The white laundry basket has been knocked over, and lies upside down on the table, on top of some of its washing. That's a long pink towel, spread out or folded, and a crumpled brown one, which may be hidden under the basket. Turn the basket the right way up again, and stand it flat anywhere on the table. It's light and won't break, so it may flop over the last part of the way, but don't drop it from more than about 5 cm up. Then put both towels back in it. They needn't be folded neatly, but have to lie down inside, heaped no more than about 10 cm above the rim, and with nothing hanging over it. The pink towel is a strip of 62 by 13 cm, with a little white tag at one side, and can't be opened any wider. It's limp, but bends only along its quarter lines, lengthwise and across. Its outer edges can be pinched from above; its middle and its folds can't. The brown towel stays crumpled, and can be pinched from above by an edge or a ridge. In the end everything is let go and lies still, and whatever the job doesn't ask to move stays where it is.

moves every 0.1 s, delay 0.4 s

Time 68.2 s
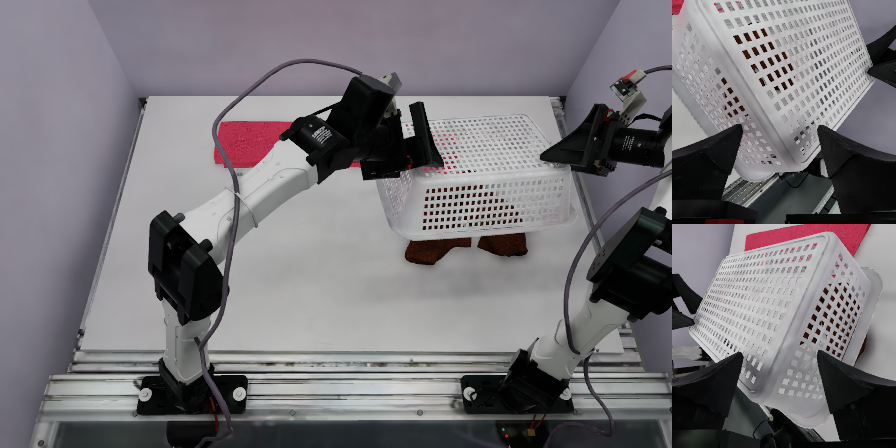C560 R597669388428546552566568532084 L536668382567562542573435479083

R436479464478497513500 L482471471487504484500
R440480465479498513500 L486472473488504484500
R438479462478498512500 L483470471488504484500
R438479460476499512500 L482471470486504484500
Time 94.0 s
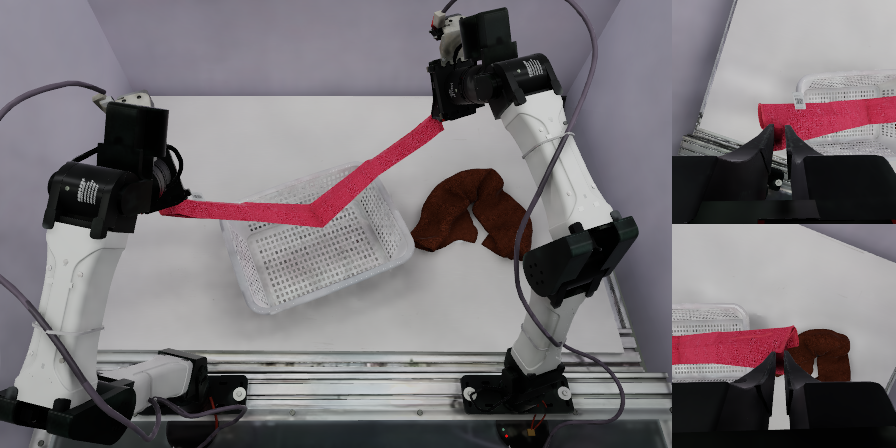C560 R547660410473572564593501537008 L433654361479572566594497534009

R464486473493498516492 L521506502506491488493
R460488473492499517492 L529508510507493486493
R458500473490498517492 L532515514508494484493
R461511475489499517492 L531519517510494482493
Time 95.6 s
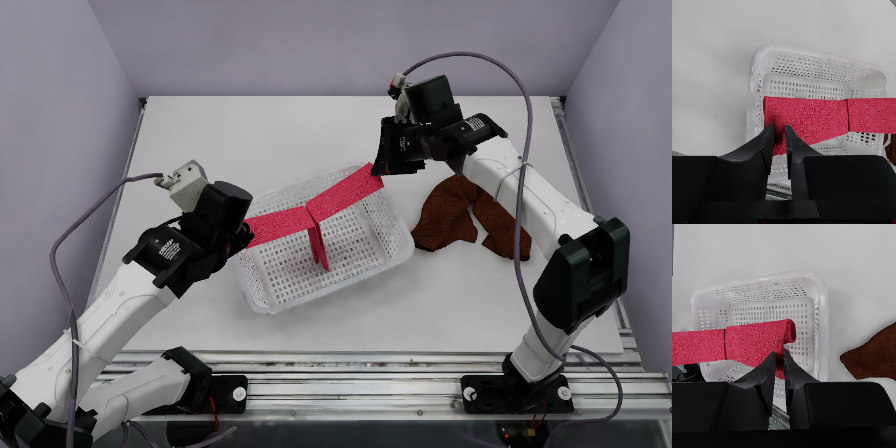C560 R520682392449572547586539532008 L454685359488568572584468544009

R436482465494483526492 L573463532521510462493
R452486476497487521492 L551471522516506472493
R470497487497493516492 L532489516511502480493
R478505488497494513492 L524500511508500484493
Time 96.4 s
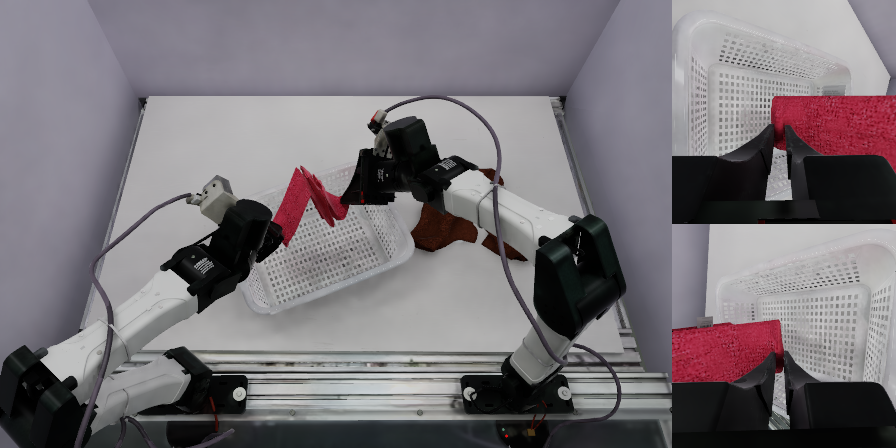C560 R505695383433563539574560530008 L471697367507559580574443536009

R485500492499496508492 L513497507505499491493
R486500492499496507492 L511498506505499491493
R486500492499496507492 L511499505504499492493
R486500492499496507492 L510499505504499492493
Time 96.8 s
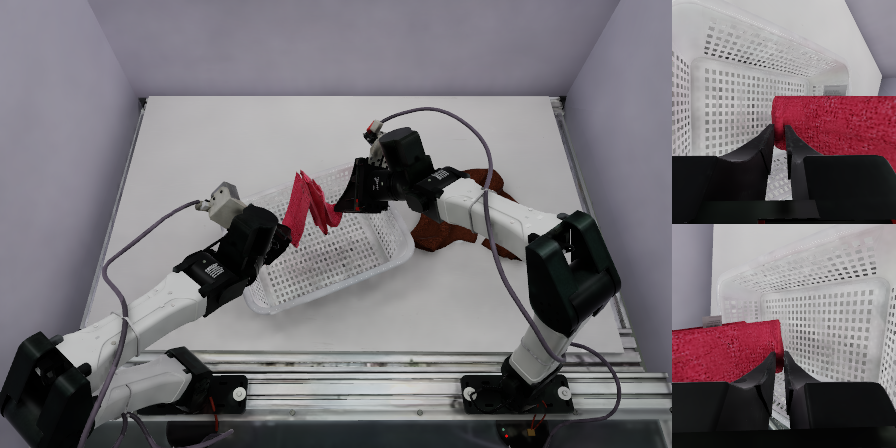C560 R501699382430561537571564529008 L475701369511557581571438534009

R488499493499496506527 L509496504503499493528
R490497494499496505527 L507494503503499494528
R492495494500496505524 L506492503503499494525
R493495494500496504500 L505492502503499495500
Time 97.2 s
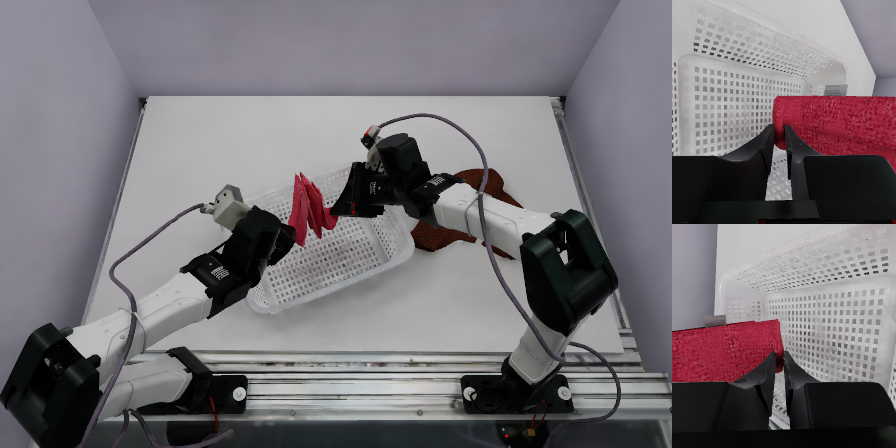C560 R499701381428559537569567529008 L477703370513555582569435533009

R493495493499495504500 L504493502502499495500
R493496493499495504500 L504494501502499495500
R494496494499496503500 L503495501502499496500
R496497496499497502500 L502496501501499497500
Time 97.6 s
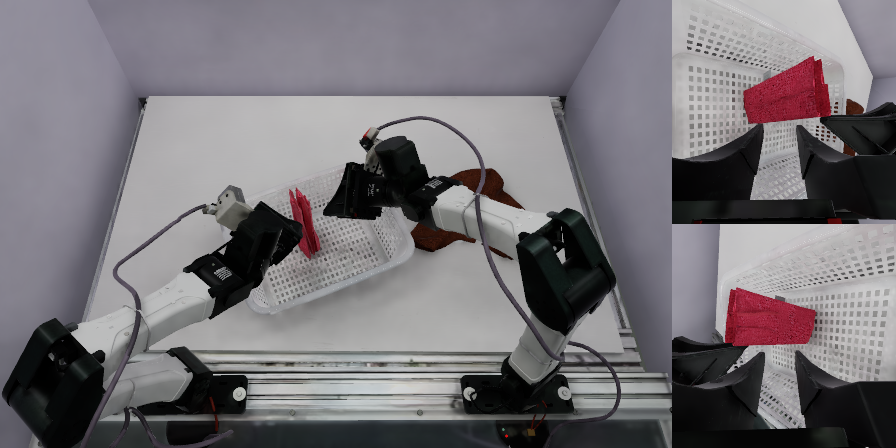C560 R498701381427558537568568528034 L478703370513554583568434532034

R497499497 L501497500
L500498500
L499498500
L499498500
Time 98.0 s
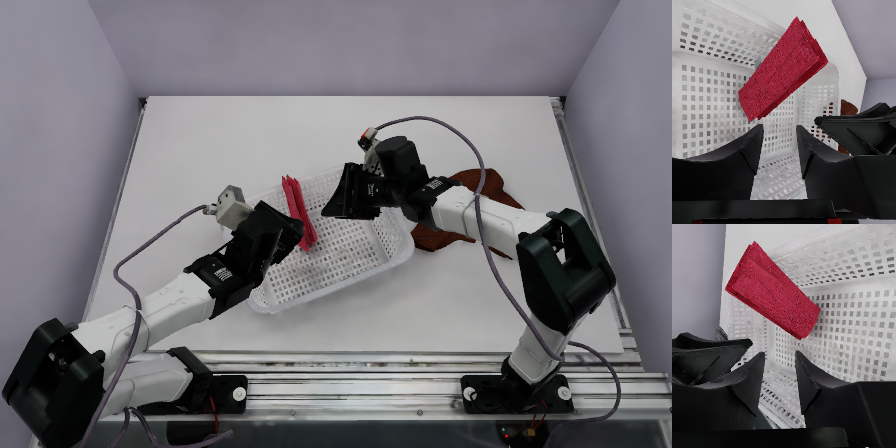C560 R497700380425556535566569530034 L478702371514553584566432532034

L499498501
hold
hold
hold
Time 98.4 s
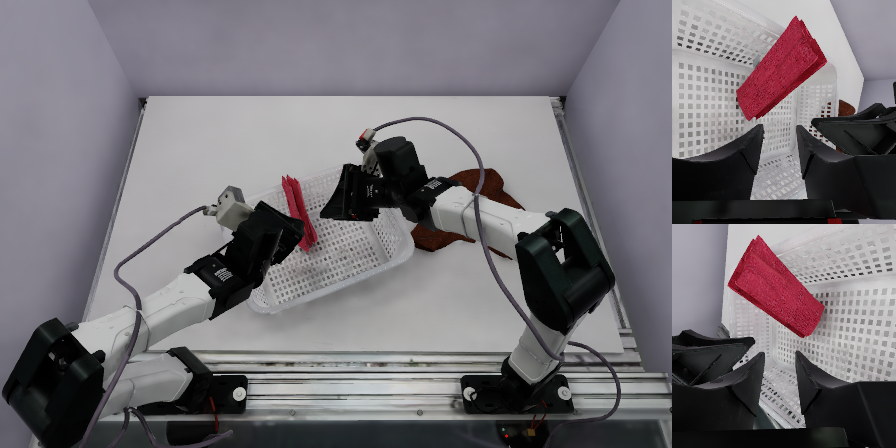C560 R496700379424555533564570531034 L479702371515552584564431532034

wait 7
R501499501
R501499502
R501499501
hold
hold
R508487504502501498500 L500496502497501504526
R515475507503501495500 L499492503494502508526
R524464511504501492500 L499489505490504512520
R531458512505502491500 L498493504487505515500
R537458511505502490500 L495502502484505517500
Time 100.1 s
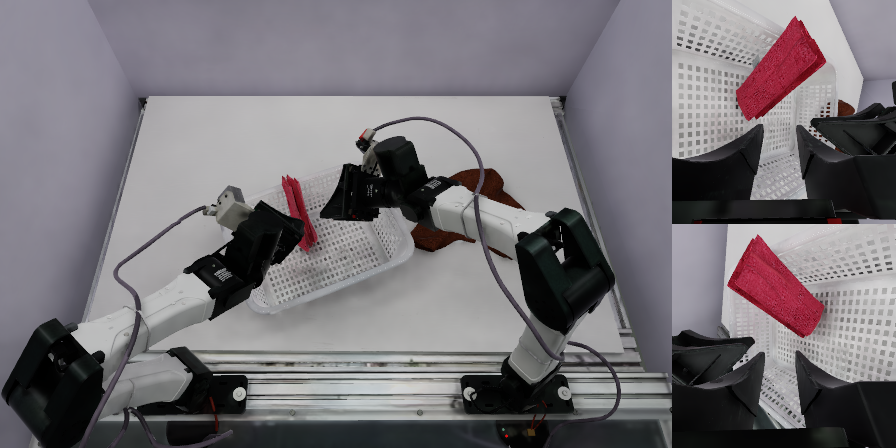C560 R496700379424556533564570530034 L479702371515552584564430532037

R545468509500506489500 L493507499482505519500
R549479508496510489500 L493507499481506519500
R547489506494511490500 L493507499482505518500
R549498506491514491500 L494506501480505519500
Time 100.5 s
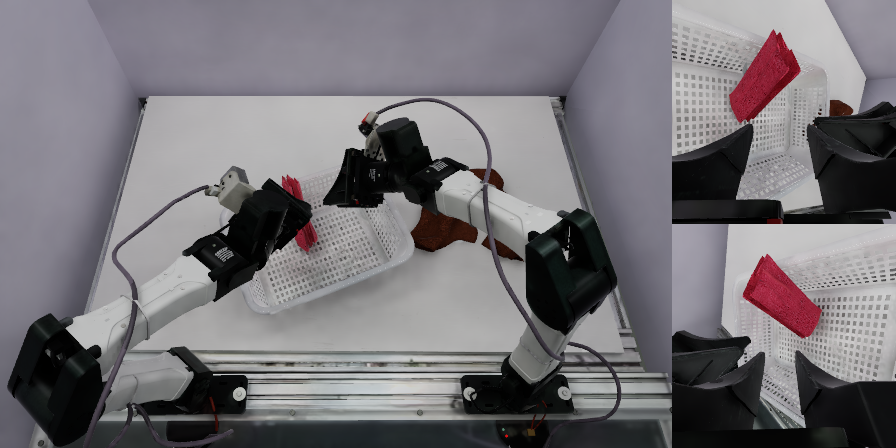C560 R500692383427559535568567530034 L480694374513556582569436533059

R549500507489516492500 L495506502478505521500
R538498505492513494500 L495508500481504518500
R539501507491516495500 L495509502481503519500
R540507507489518496500 L493510502479503521500
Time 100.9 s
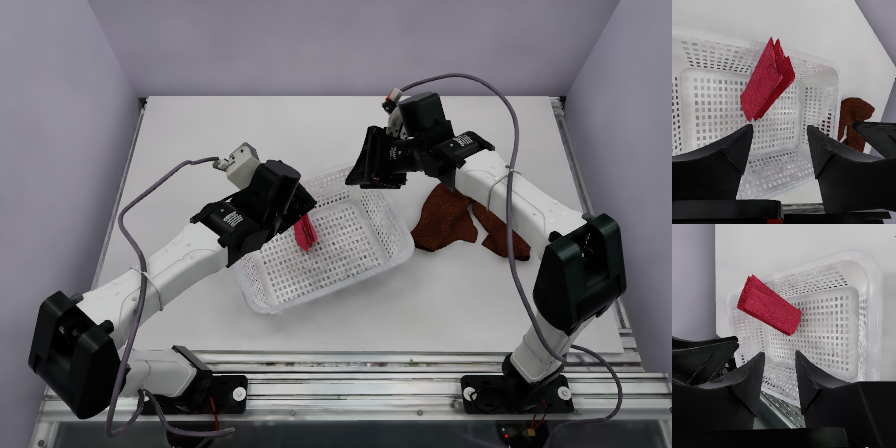C560 R511686389436566540576561521034 L480691377506567574579451538059

R545512510486522496500 L495510512478502524500
R549514513484524496500 L494514518477502526500
R546517514484524496500 L484531515480501523500
R541519510484522496500 L476543512484500518500
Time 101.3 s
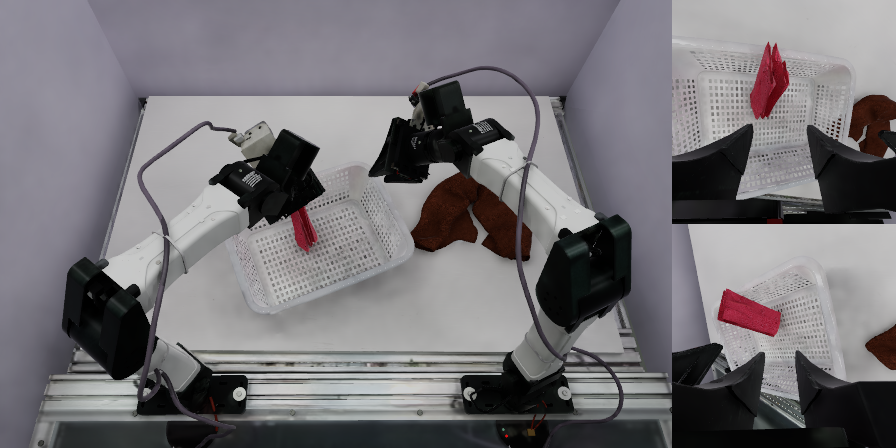C560 R522685392446573542582557506034 L482688380498578563586469541059

R534518505486518497500 L472545507489500513500
R536517506486519497500 L476540509493500508500
R540516508485521497500 L482542512495500506500
R546518511484524496500 L489535510496501504500
